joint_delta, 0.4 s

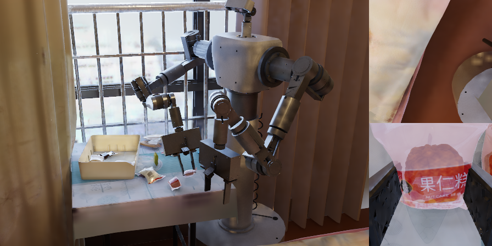R joints 164 -99 -157 -71 72 84 5, 384 105 60, 0 41 -91, 93 -33 -15, 40. L joints -125 -84 107 -110 -23 140 -30, 487 422 136, 2 -2 -100, 1 -100 2, 94. Camera 1296 1410 860, -53 -78 -34, -83 56 0

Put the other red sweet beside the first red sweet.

R470498514514468500474497
